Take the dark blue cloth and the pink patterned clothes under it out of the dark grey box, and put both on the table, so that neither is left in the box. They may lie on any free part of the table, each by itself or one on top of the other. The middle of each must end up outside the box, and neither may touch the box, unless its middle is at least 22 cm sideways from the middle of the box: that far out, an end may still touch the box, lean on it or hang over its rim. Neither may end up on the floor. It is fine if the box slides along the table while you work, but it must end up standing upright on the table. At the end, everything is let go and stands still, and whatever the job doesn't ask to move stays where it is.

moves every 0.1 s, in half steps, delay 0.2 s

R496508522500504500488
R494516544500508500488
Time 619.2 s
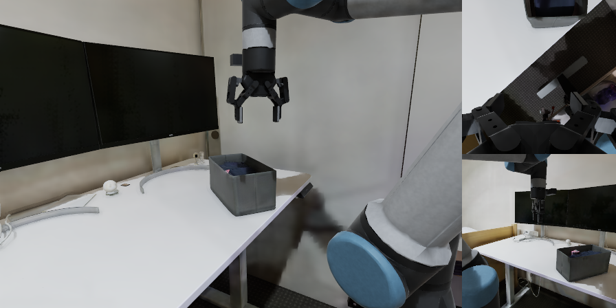C513 R514515401499600498596502527085

R489530588500514500477
R485544628500520498477
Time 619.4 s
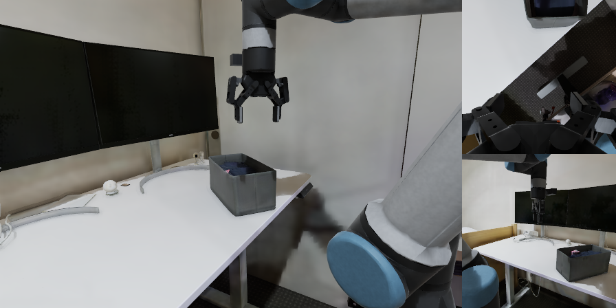C513 R514516401499600499596502527085

R479556662500524498476
R478566684500528498477
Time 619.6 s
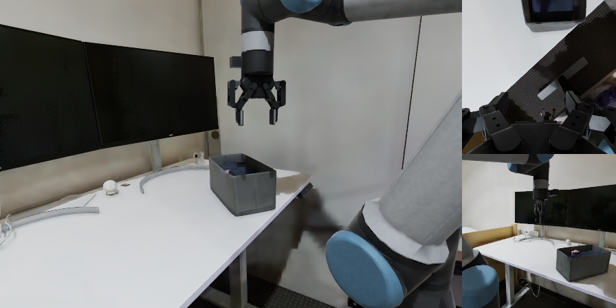C513 R513517405498600499597502525073

R476570698500532498475
R476574704502534498476
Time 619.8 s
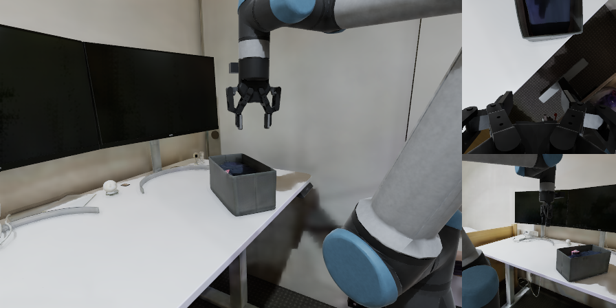C513 R512520415499600499598502520062

R478574706502534498485
R478574706502534498486
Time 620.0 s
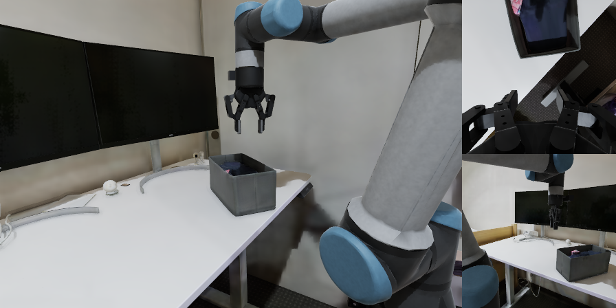C513 R510524426499600499599501514050

R480570690500532498500
R482564674500530498500
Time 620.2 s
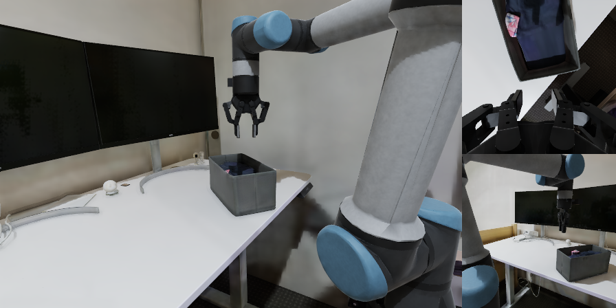C513 R509528438499600500600501507038

R485552642500526498500
R489542612500524498500
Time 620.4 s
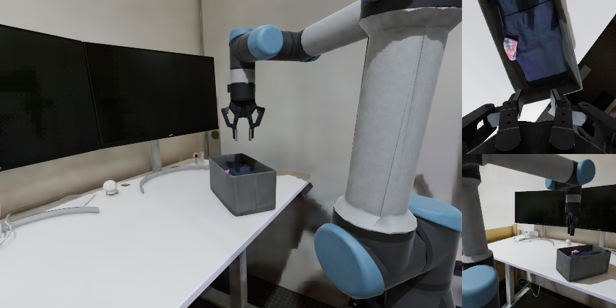C513 R507532450499600500600501500036

R495530576500516500500
R498520546500510500500
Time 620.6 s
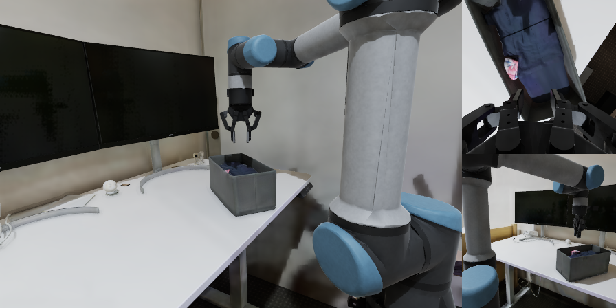C513 R506535459500600500600500495036

R500512526500506500500
R502508514
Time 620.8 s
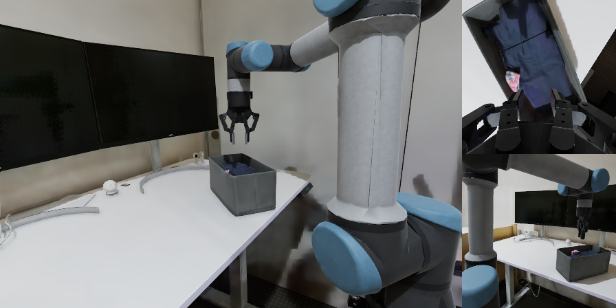C513 R506537465500600500600500491036

R502506506
R502504504
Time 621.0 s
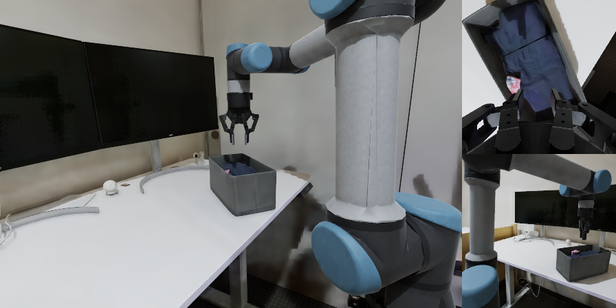C513 R505538466500600500599500490036

R502504502
hold
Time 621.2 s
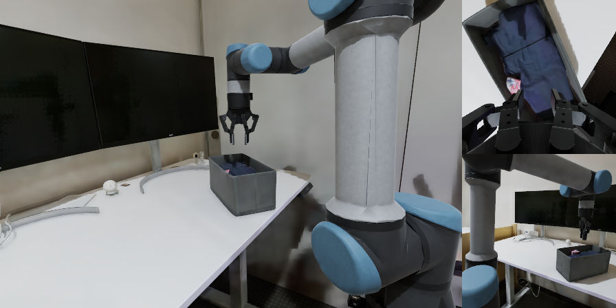C513 R505538467500600500599500489036

hold
hold
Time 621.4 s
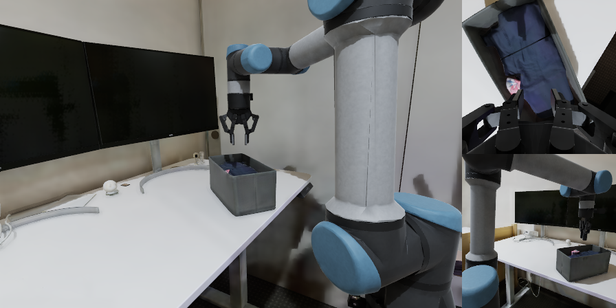C513 R506538467500600500599500489036

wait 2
R500522492500502500500
R502544486500506500500
R504584476500510500500
R506618468500514500500
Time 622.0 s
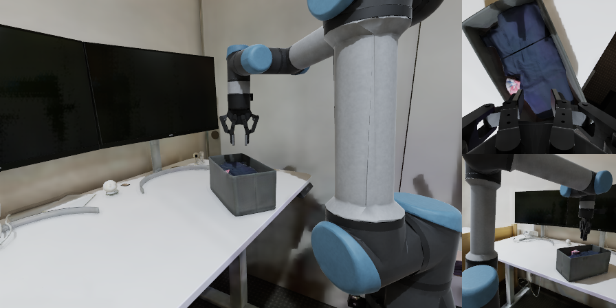C513 R506539467500600500599500488036

R504632468500516500500
R504636470500516500500
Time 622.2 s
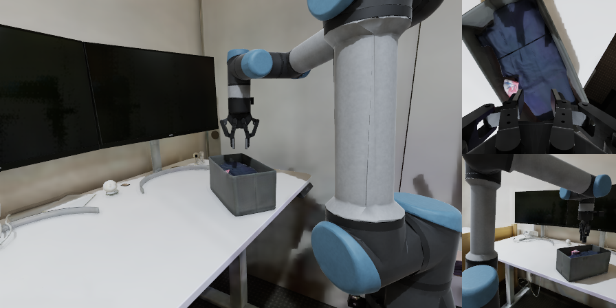C513 R506543466500600500599500486036

R502618476500514500500
R500596482500510500500
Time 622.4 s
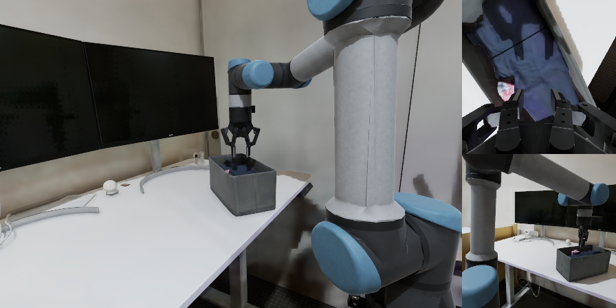C513 R507553464500600500598500482036

R498574488500506500500
R498558490
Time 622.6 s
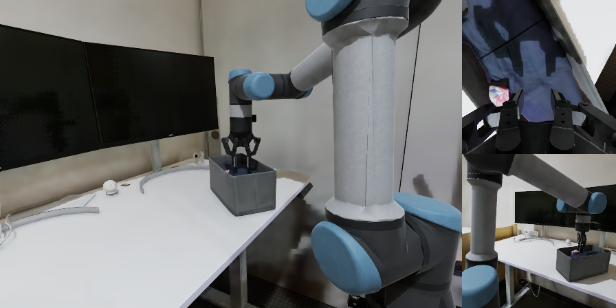C513 R507558463500600500598500480036

R498540492500502500464
R498526494498500498464
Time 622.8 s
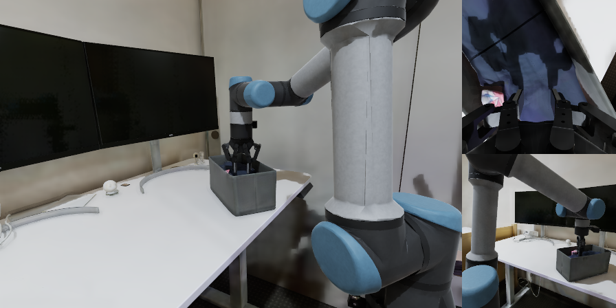C513 R507563463500600501598500478036

R498516494498500498464
R498512494
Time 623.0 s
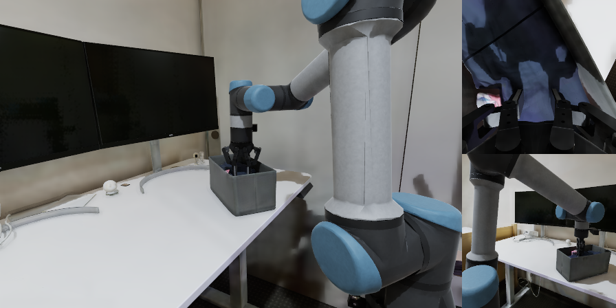C513 R507565463500600501597501477036

R498510494498498500478
R498508494498498500491
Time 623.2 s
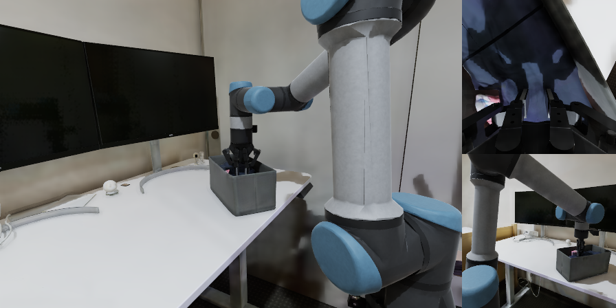C513 R507566463500600501597500477016

R498506494498498500490
R498506494498498500490
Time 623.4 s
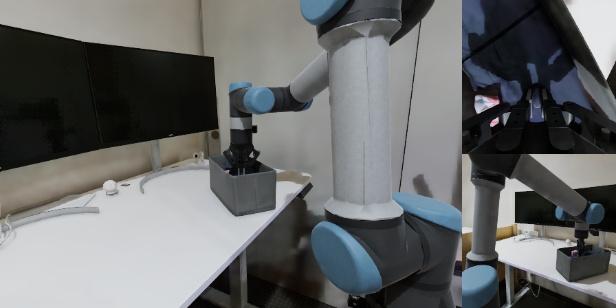C513 R507566463500600501597500477010

R498506494
R498506494
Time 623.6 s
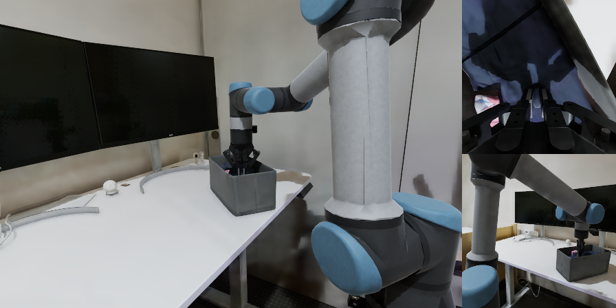C513 R507566463500600501597500478010

R498506494
R498506494
R498506494
R498506494
R498506494
R498506494
R498506494
R498506494
R498506494
R498506494
R498484494
R498464494
R498418494
R498374494
R498326496
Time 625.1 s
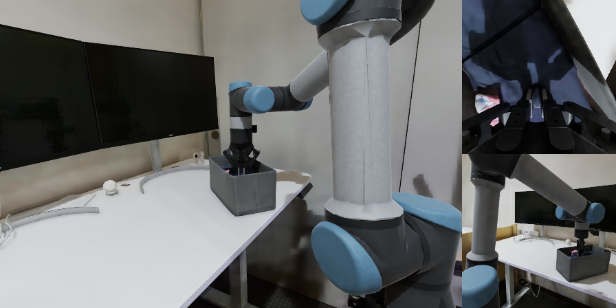C513 R507565463500600500597500478010

R496292496
R498268496
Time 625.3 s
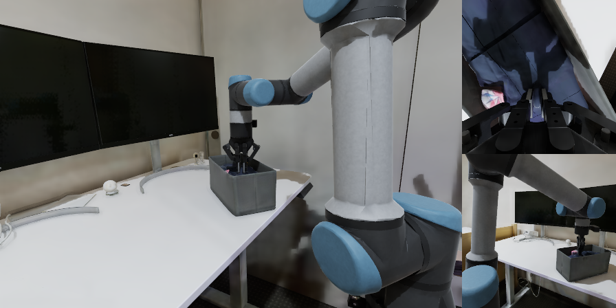C513 R507559463500600500597500478010

R498256496
R482256482
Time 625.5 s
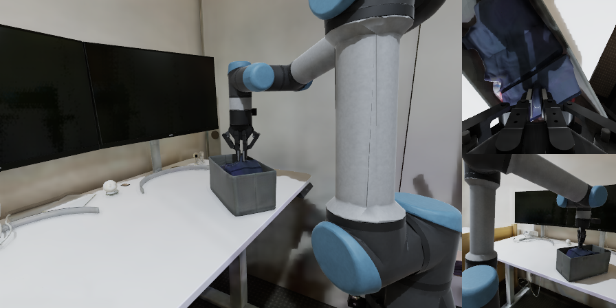C513 R507548463500600499597499478010

R466260470
R421306435
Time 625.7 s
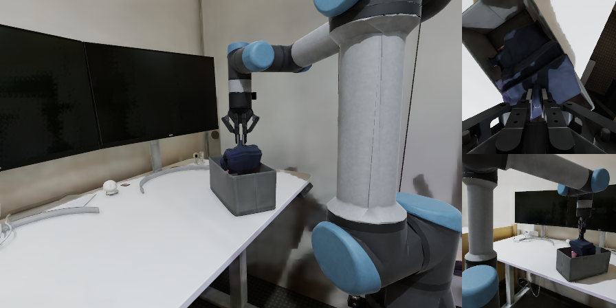C513 R507534463500600499597499478010

R381350405
R345404379502494500490
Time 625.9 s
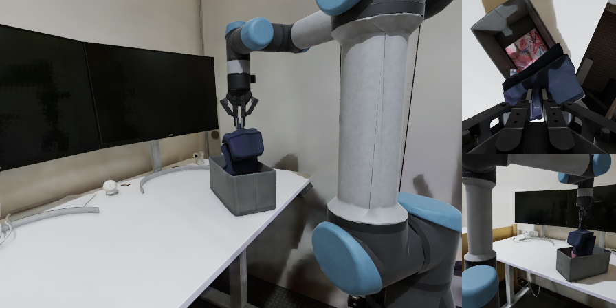C513 R505520462500600499597499478010

R323444364500490500490
R311470354500484500490
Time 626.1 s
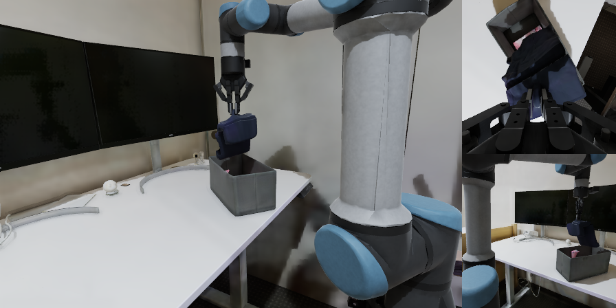C513 R499510458500600500597500478010

R305484350500480500490
R301494348500476500490
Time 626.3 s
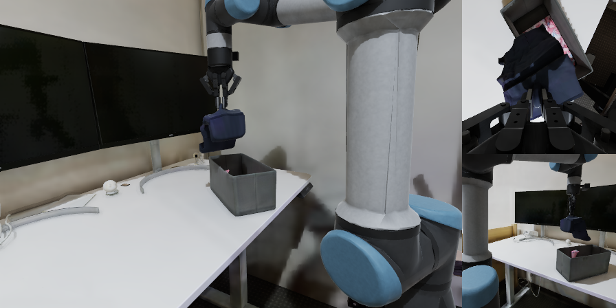C513 R489506450500600500598500479010

R301498346500474500490
R307524348500474500490
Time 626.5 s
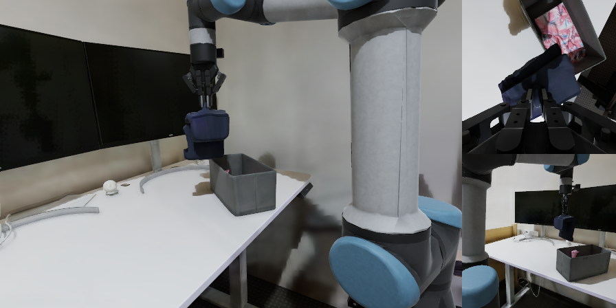C513 R477505442500600500599500483010

R313550352500474500490
R343600369500474500490
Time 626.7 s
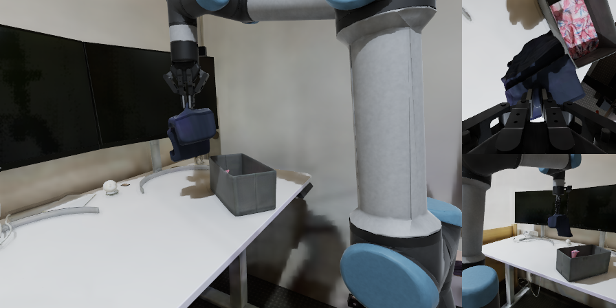C513 R462505431500600500599500489010

R371644389500476500490
R413686417500478500490
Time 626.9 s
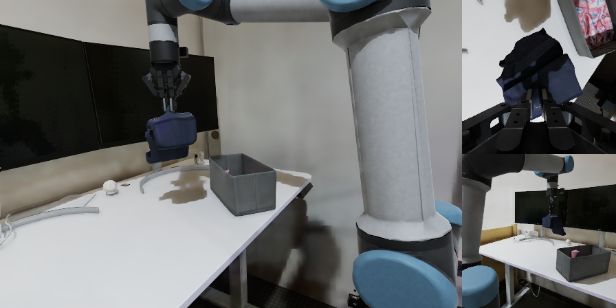C513 R454507424500600500600500493010

R447714440500480500490
R482730450498486500490
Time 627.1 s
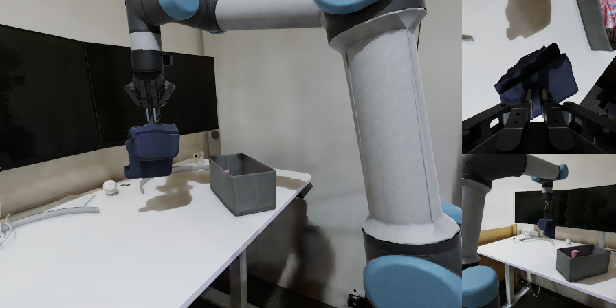C513 R445515418500600500600500498010

R506736452498490500490
R529712438
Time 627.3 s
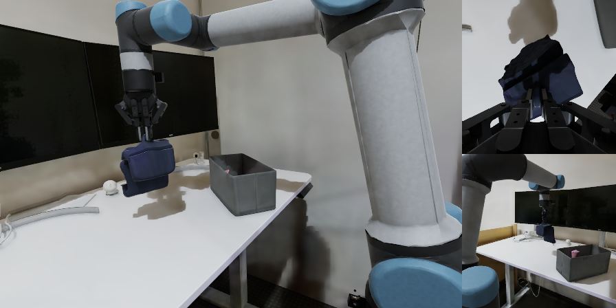C513 R441527414500600500600500502010

R547686426
R557644415
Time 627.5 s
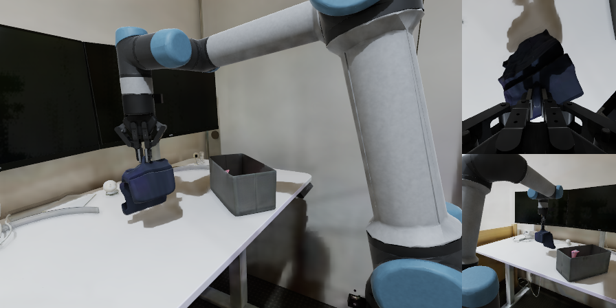C513 R441544411500600500600500505010

R563610409
R559578415
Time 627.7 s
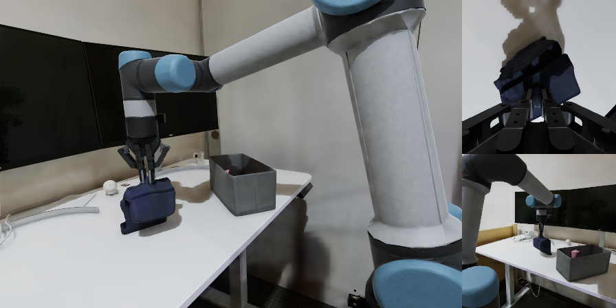C513 R444553408500600499600500505010

R553558422
R537536442
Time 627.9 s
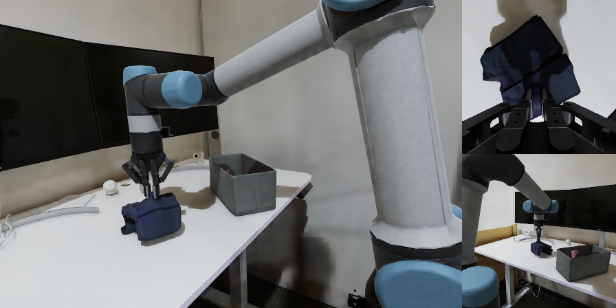C513 R447561403501600499600499505010

R524520460
R514508474
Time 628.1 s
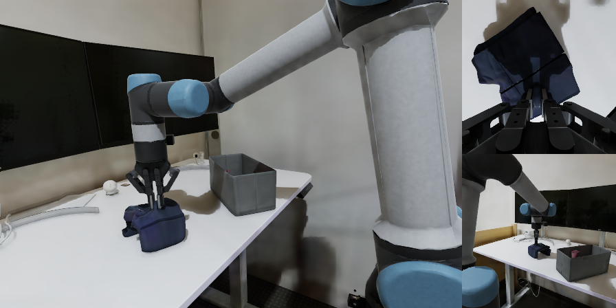C513 R451565399501600499600499505010

R506502484
R504498490
